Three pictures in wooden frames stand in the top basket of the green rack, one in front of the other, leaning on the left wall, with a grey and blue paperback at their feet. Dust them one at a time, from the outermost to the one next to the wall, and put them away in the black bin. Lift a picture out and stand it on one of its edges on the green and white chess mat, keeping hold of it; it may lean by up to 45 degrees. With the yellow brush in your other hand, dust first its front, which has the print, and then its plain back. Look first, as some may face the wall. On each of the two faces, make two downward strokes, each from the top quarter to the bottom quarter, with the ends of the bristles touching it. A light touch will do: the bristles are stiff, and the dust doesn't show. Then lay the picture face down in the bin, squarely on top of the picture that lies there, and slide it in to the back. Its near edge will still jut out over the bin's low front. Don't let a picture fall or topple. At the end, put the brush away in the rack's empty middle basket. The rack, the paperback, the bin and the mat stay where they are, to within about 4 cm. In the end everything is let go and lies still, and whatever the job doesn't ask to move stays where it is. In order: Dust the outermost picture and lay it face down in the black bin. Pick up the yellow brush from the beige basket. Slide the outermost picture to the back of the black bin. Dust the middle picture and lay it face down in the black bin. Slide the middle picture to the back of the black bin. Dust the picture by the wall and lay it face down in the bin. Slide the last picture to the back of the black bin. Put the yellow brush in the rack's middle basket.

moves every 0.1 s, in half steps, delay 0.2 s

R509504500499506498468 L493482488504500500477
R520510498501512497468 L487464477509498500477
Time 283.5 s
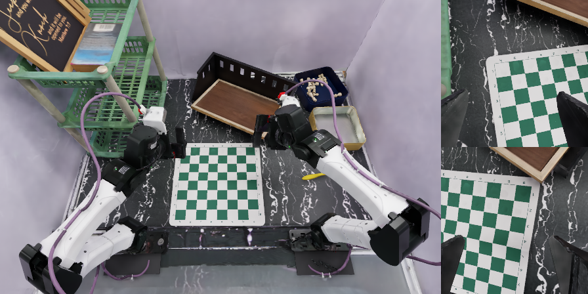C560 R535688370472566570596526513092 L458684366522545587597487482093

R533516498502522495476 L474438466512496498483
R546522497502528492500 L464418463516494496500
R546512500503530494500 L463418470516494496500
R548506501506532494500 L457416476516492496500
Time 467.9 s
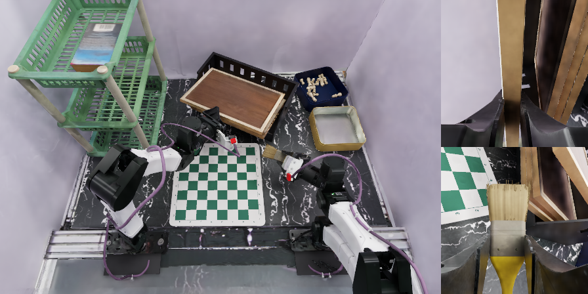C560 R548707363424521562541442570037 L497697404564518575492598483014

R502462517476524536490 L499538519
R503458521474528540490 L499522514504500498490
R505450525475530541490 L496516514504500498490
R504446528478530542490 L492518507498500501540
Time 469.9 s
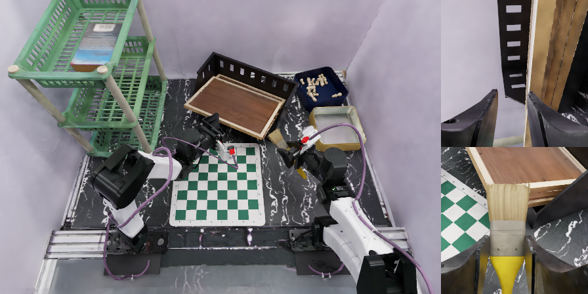C560 R550698369440514579579493561037 L498698396566511574494599490015

L497586481475496514500
L495584487475496514500
L491576491477498513500
L490568494478498510500
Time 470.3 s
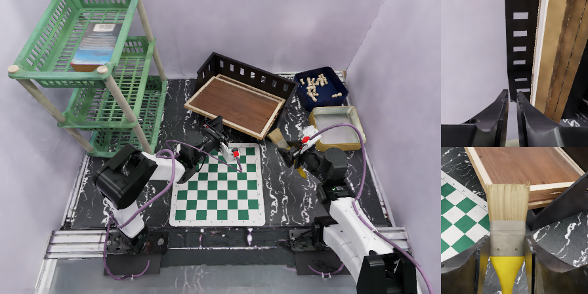C560 R550697369440513579579492561037 L499697395566510575495600492010

L492568493478498510500
L492572493477498513500
L491578491475498514500
L491582491474498515500
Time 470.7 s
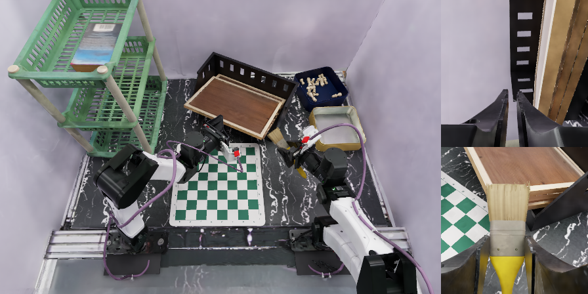C560 R550697369440513579579492561037 L500695396565507575497600494010

L490584490474498515500
L490584490474500515500
L490582490474500515500
L490572490475500514500
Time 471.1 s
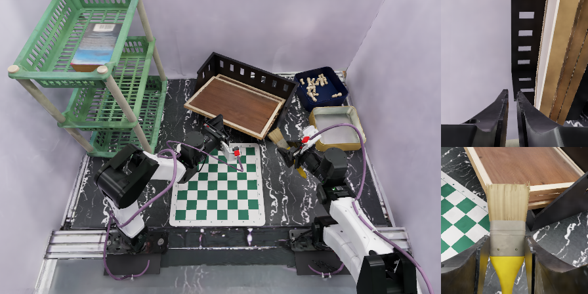C560 R550697369440513579579492561037 L499697396565508576497600493010

L491562489480500513500
L491552489483500511500
L493536492489500509500
L496520497494500506500
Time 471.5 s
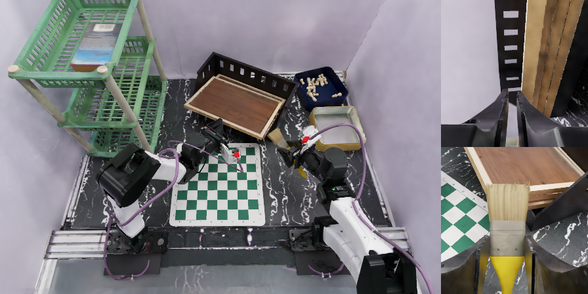C560 R550697369440513579579492561037 L499703395564516575493599486010

L500506500
hold
L501494502
L501494502
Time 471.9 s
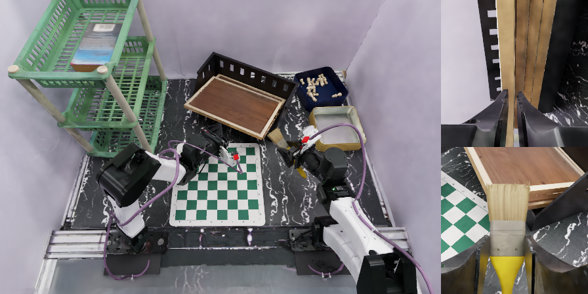C560 R550697369440513579579492561037 L498706394564520574490598482010

L501494502
L501494502
L501492502
L501492502
L503492501
L501492502
R499500503498500501490 L499492510
R497498504496502502490 L496490518
R495496507494502506490 L507494528
R494494510493502508490 L514496542
R493494513490502510490 L522498552
R490492515488502511490 L524502551502502499500
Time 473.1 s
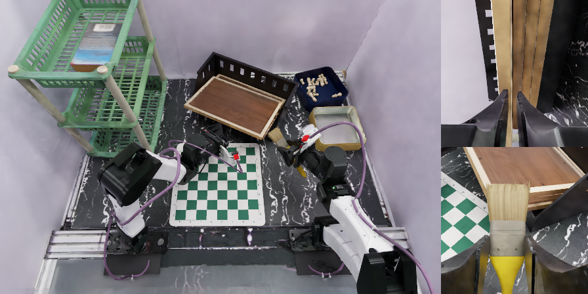C560 R550697370440514579579494561037 L499708398563520575490598482010

R486488517487502514490 L524502551
R485488518486502517490 L525502550
R481492515483502519490 L521500541
R479492516483502519490 L516502532
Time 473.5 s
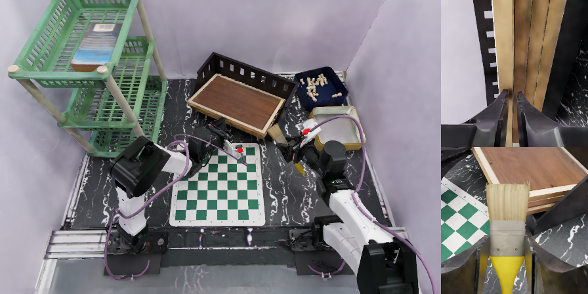C560 R549695373440515578579500561037 L502709404563519575491598482010

R476488515483502519490 L508500518
R475486516483502519490 L507500512
R475490516481504520490 L498492496
R472492515481504520490 L490486482
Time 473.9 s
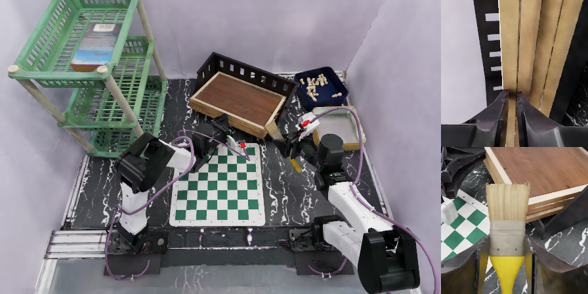C560 R545693376438517577578512561037 L504709407563519575492598483010

R471496514479504521490 L485476472495502496540
R469494515479502521490 L479468461491500491540
R469492515479502521490 L479452457488496479540
R468490516479502521490 L483444457484492470522
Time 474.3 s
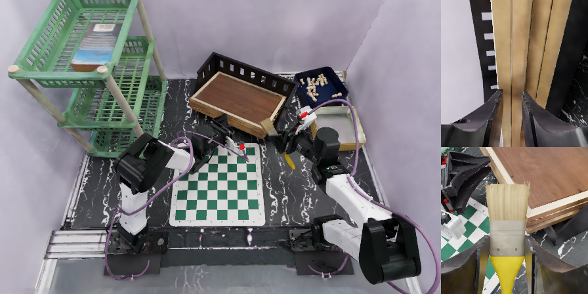C560 R542693378437518575577522560037 L502710405563521575491598480048

R466492512481502520490 L480450456478486464518
R465494510479502521490 L479460454472484461508
R465496510478502519490 L478466453468482458500
R463492511478502519490 L475468454466480455500
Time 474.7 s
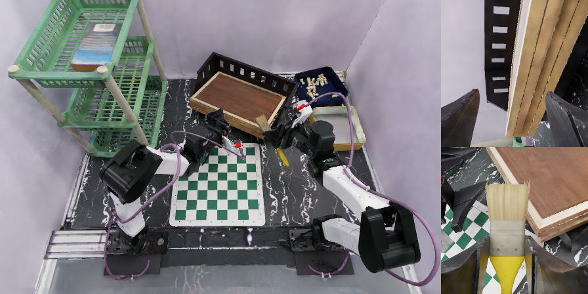C560 R536692381434520573574535557037 L499701398562516577509596473070

R463490511480502518490 L473470455465480453500
R465494510478502519490 L473472455464478451500
R464500509478502519490 L473474455464478451500
R464502509477502517490 L473476455464478451500
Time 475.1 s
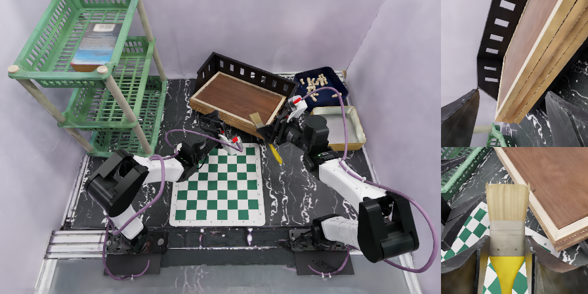C560 R531690383432520571571544556037 L497696393559514579528589463070

R461500508477502517490 L473478455466478450500
R462494510480500518490 L471482456465478449500
R462494510480500518490 L471484456465478449500
R464496509478500519490 L472486458465480449500
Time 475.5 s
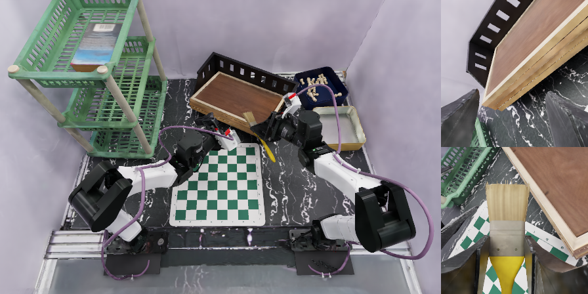C560 R526690385430521568567554552037 L494690387555511583552574456070

R461496508478500519490 L473486460467480449500
R460492506480500518490 L475488459467480449500
R458492507480500518490 L478492460467480449500
R458492507482500517490 L478492460467480449500
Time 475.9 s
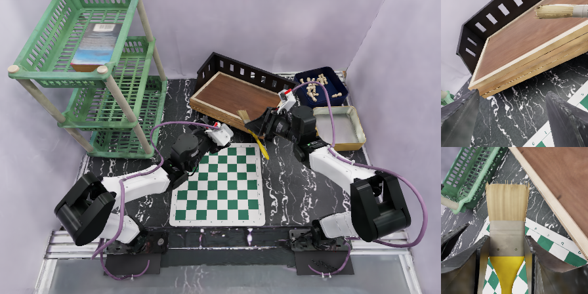C560 R521690387428523566562563546037 L492685382550509586571553453070

R458494507480498518490 L477494462469480448500
R458494507482498517490 L475496463469480448500
R458492507482498517490 L476498465469480448500
R458490507482498517490 L476498465472480449500
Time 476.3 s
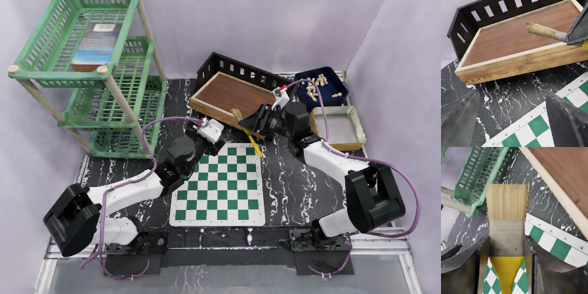C560 R515689389426523563557572540037 L490681376544507589586524455070

R456488506482496517490 L477500467472480449500
R456490506482496517490 L477502467474480448500
R455490505480494518490 L476502470474480448500
R454492503480494518490 L477504471475480447500
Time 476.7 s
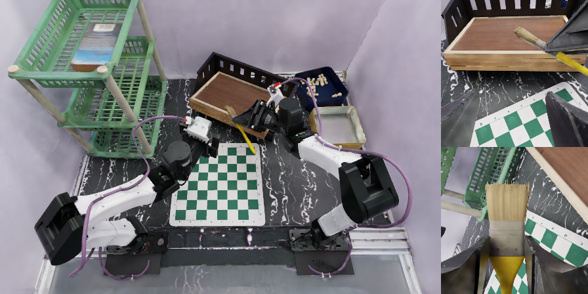C560 R510688391424523560551578535037 L488679372539506592592497461070

R453490501480494518490 L477504471475480447500
R453490501480494518490 L478504473475482447500
R452490499480492518490 L478506473477482446500
R453490501481492520490 L479506475477482446500
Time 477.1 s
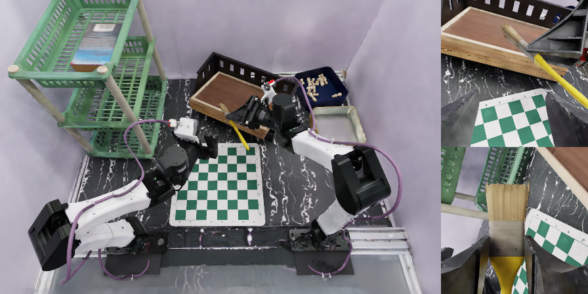C560 R504688393421523557545585528037 L486677368533505594590469470070

R450490500481492520490 L479510475478482448500
R449488499481492520490 L480508477478482448500
R446486498481492520490 L478510478480482447500
R446484498481492520490 L479510479480480447500
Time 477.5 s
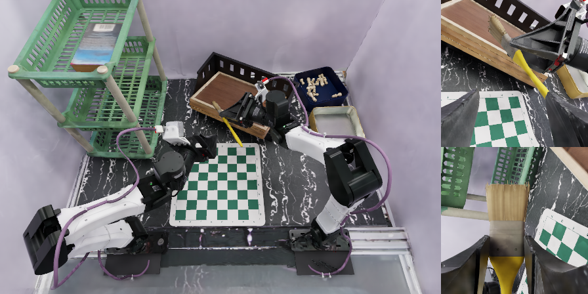C560 R499688395418522553539589523037 L485675365529504596582447478070

R446484498479492521490 L479512482481480449500
R445486496478492519490 L479514482483480448500
R443484493478494519490 L477516483483482448500
R441482489478494519490 L477516483483482448500
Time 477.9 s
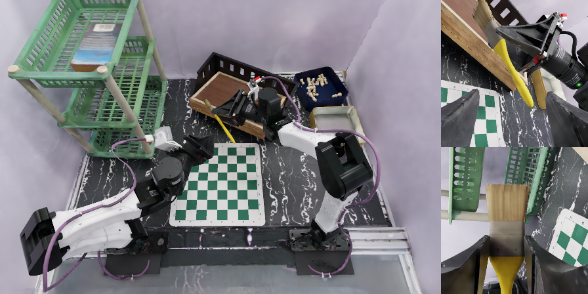C560 R491686396415519548530594515037 L484674361522504597563423489070

R440480487480494518490 L478512485484482447500
R440480490480496518490 L479512487484482447500
R440482490480498518490 L480518488485482449500
R441482489479500516490 L480518488485482449500
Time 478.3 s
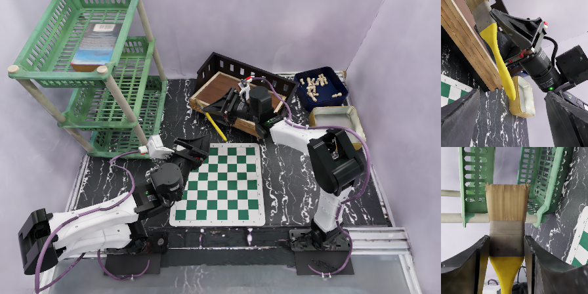C560 R482684395412517544522597508037 L482673359517504599539408497070

R443484488480500513490 L480518488486482450500
R449484490483502511490 L479518491486482455500
R462488494487504509490 L481518495490486469500
R469494494488504507490 L482520496491486475500
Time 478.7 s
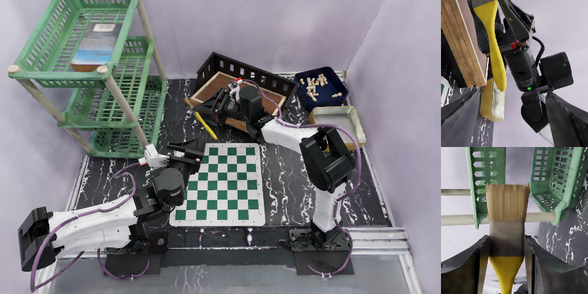C560 R474681393410514541516599501037 L481673357512505599514401503070

R472498495489504504490 L484522495492490482500
R472496495490504503490 L486522496492490486500
R476496493490504503490 L486526496492492490500
R476500490490504503490 L487524498493492492500
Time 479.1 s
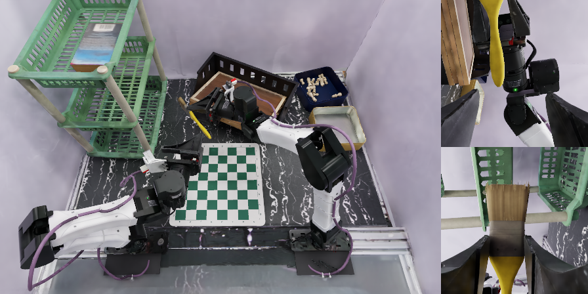C560 R471680393410513541514599498037 L481672357509505599501400505070

R479506491489504501490 L489524497493494495500
R477506492491504500490 L489526497494494497500
R480506493491504500490 L491526496493494499500
R485506494493504499490 L492526498495496503500
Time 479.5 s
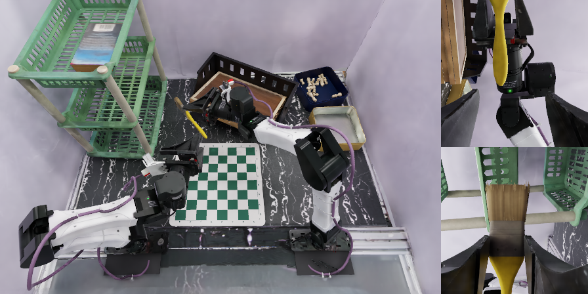C560 R468679392409513541512599496037 L480672356507506600492400506070

R491508496493504499490 L492526498495496507500
R495508498495504498490 L493526499496496509500
R495510498495504498490 L493526499494496510500
R494510497495504498490 L495526498495498512500
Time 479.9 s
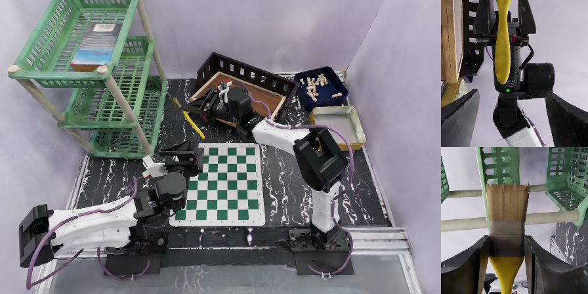C560 R467679391409512541511599495037 L480672356506506600489401507070

R494510497495502498490 L495524498495498512500
R495508496 L497518499498500508500
R499508498 L497510499
R501508502
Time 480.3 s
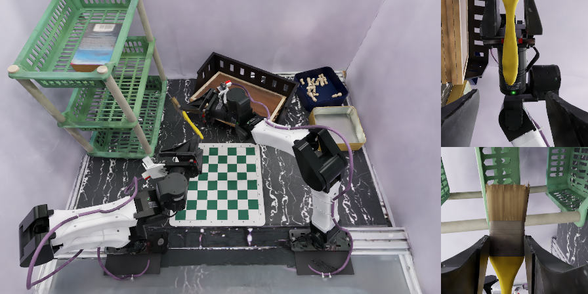C560 R466679391410513541511599494037 L479675356505508600493401508070

R501506502
L500494500
L500494500
L500494500
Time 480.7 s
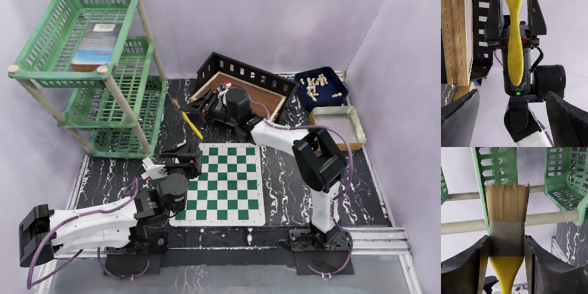C560 R466680391410514542512599493037 L479676356505508600494401509070

L500494500
L500496500
hold
hold
hold
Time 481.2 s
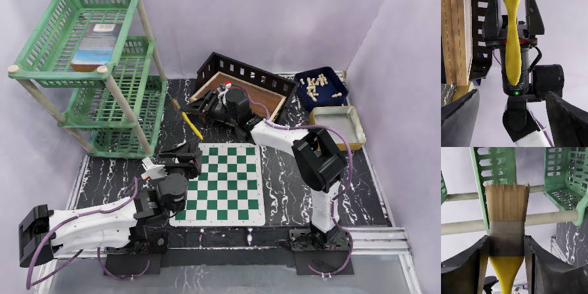C560 R466680391410514542512599492037 L479675356505508600493401508070

L509496509501504497500
L518492515503508496500
L518494529503510496500
L516492541503508496500
L513498548501506497500
L514496545501506497500
L514492538503506496500
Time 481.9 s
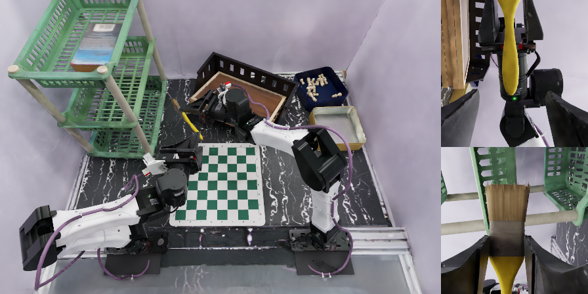C560 R466680391410514542512599492037 L479677362505509599494401509070

L513484532504506495490
L511478528505504493490
L509476525505502493492
L508474523505502493500
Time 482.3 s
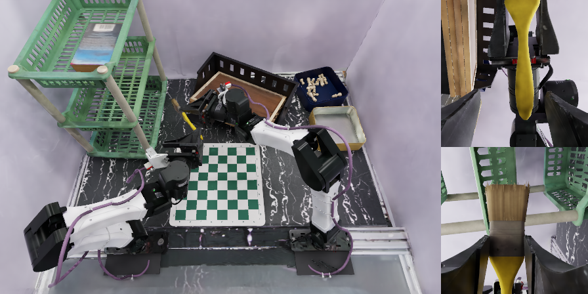C560 R466680391410514542512599492037 L479680367505511599496401511060

L507472521505502493500
L505472522505500493485
L505474522505500493485
L507474517505500493478
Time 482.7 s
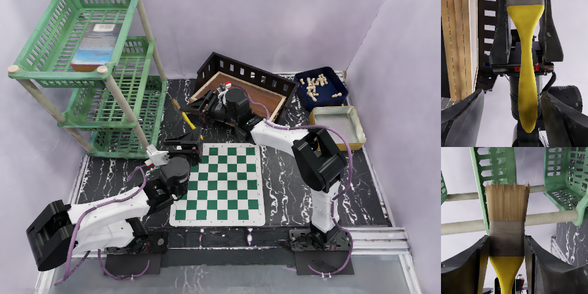C560 R466680391410514542512599492037 L479680369504511599496401511051

L507474512505502493488
L507476508506502494491
L507484508
L507484508
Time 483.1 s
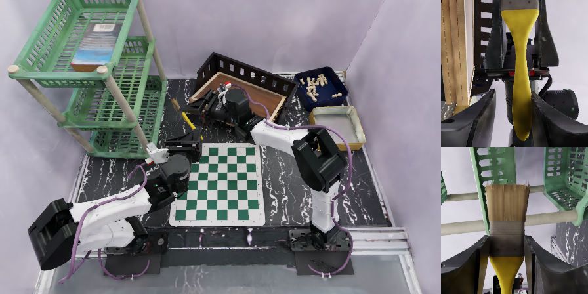C560 R466680391410514542512599493037 L479679370504510599494401510034

L506484506
L506484506503502496466
L505484504503502496466
L504494503500502500477
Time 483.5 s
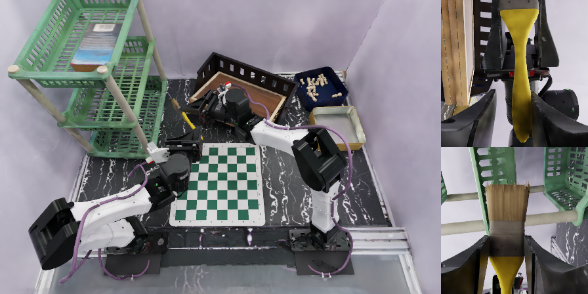C560 R466680391410514542512599493037 L479677371504508600493401509020

L504500498500502500483
L504500498500502500483
L504500498500502500483
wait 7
R499498498500500500524
R499498498500500500524
R499498498500500500523
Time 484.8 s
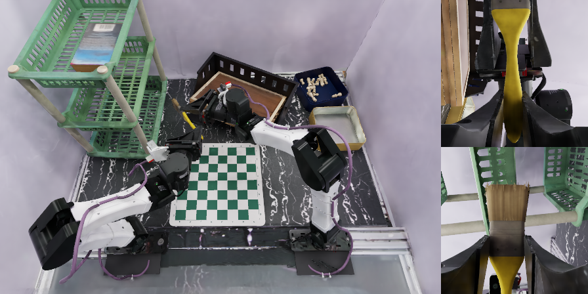C560 R466680391410514542512599493047 L480677371505508600493401509017

hold
L492500502
L492500502
L492500502
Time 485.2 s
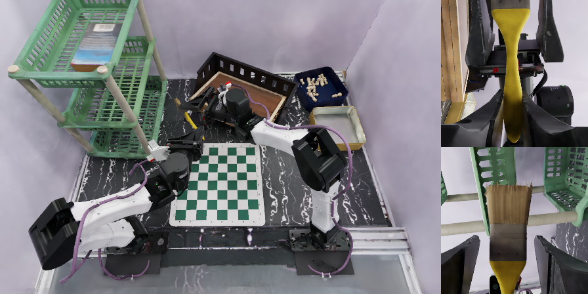C560 R467680391410514541512599493060 L481677371507508599494401509017

R509498504 L494500501
R520498512 L494500501
R547494520 L490482485512498505490
R573492528 L484462470523502512490
R574492526 L483460468525502512490
R587490513 L476462456528504510490
R590488494 L473468451527504512490
R589490483 L474480446527506515490
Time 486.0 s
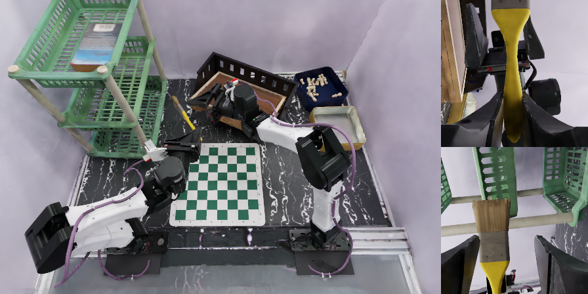C560 R477679396411514543511599491060 L478672366508498600499400498017

R579488477 L469470435532506517490
R574490482 L465464428535506517490
R558500481 L469470435531504515490
R539504483 L467466436532504517490
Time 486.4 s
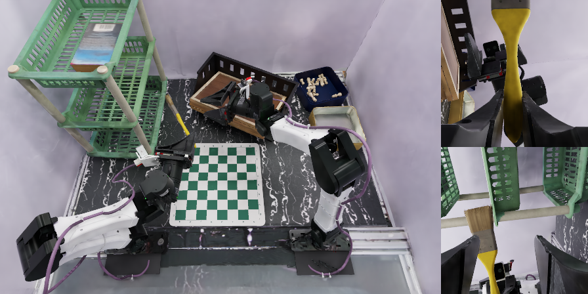C560 R486676394411513543510599491060 L475668358512486598505401486017

R523506487 L467464436534504516490
R516508491 L471476439531504519490
R515510494 L467470436533502518490
R516510496 L463466438535500517490
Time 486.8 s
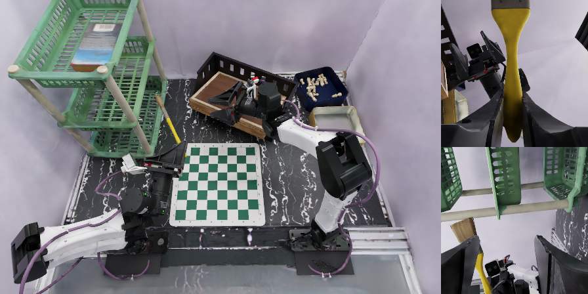C560 R489676393410513541510599491060 L468660346517469593507406467017

R516510496 L465470444534500516490
R512508498 L455466447535496513490
R509502500 L450464450536494512490
L462472460529494511490
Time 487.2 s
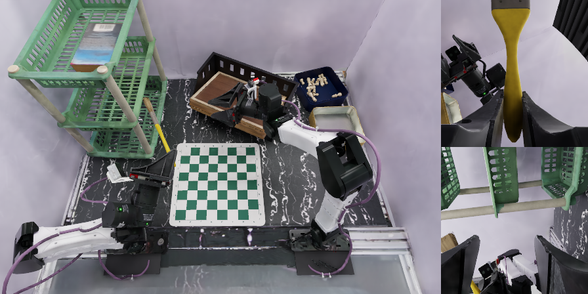C560 R491677392410514541511599491060 L462653337519455587509412453017

L473480467526496513490
L487486473520498516490
L481488490513496511490
L472484507506492503490
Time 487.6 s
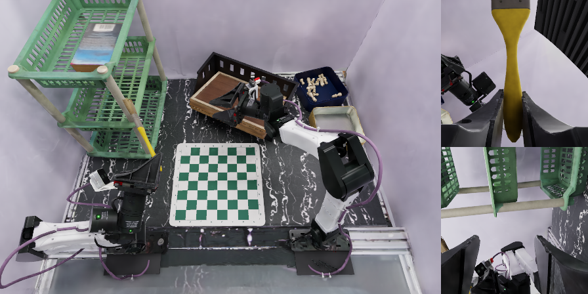C560 R491677392410514541512599493060 L456647333518447583509417445017

L455484527498482496490
L457482538492478493490
L488494527490492499490
L501512534484496500490
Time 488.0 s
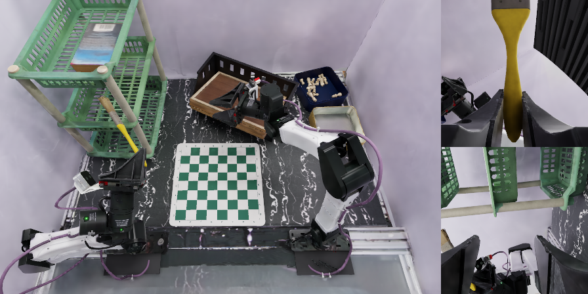C560 R491677392410514541512599493060 L443643336500447585510415448017

L498526542477498496490
L488538548471494493490
L481550549465496490490
L508570544457516489490
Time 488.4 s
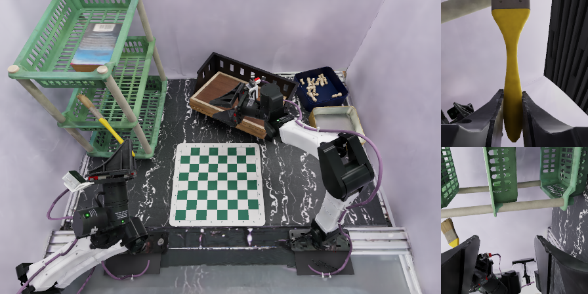C560 R491677392410514541512599493060 L434643341482455588513411457017

L522586540453526489490
L520582532449530487490
L519576526447530486490
L497552527448518485490
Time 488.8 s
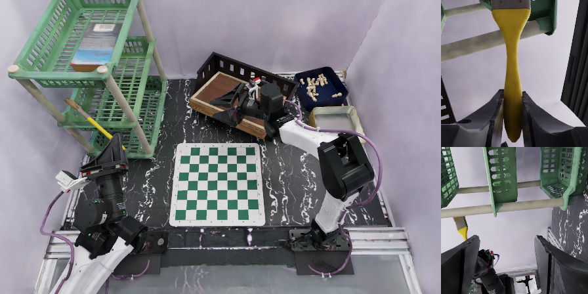C560 R491677392410514541512599493060 L428649346475471592510404473017

L484538534452508483490
L501534531463512486490
L513532543465516487490
L519526547472518490490
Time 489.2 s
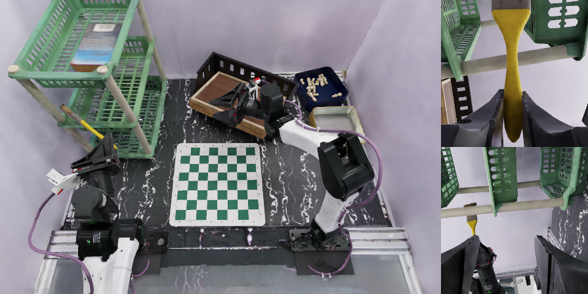C560 R491677392410514541512599493060 L420653349466495594506400496017

L507510542477510492490
L500502541483506494490
L498496533487504493490
L498486529493504495490
